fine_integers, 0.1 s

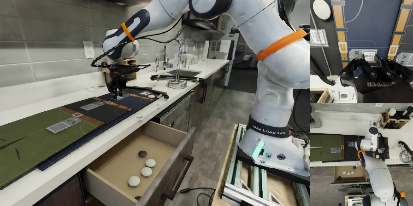R 705 80 228, 0 0 -100, -5 100 0, 42. Camera 80 649 523, 50 -78 -37, -83 -55 3
70452,7985,22836,769,-31367,17,4168

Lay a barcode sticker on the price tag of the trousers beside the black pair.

70370,7917,22824,767,-31357,20,5532
